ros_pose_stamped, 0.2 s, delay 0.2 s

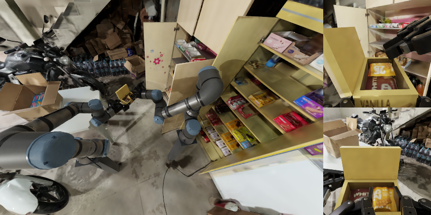R 378 39 460, 59 63 -51, 74 -67 2, 38. L 348 91 405, 72 -66 -22, -67 -74 0, 79. Camera -324 -13 1188, 57 -20 -80, -21 -97 10
right_pose: {position: {x: 0.3782, y: 0.0393, z: 0.4604}, orientation: {x: -0.792, y: -0.358, z: -0.457, w: 0.191}}
right_gripper: {position: 0.0384}
left_pose: {position: {x: 0.3476, y: 0.0913, z: 0.4052}, orientation: {x: 0.728, y: -0.281, z: 0.583, w: 0.226}}
left_gripper: {position: 0.0794}

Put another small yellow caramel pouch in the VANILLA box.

right_pose: {position: {x: 0.3748, y: 0.0370, z: 0.4735}, orientation: {x: -0.792, y: -0.357, z: -0.457, w: 0.192}}
right_gripper: {position: 0.0386}
left_pose: {position: {x: 0.3477, y: 0.0914, z: 0.4053}, orientation: {x: 0.728, y: -0.281, z: 0.583, w: 0.226}}
left_gripper: {position: 0.0612}
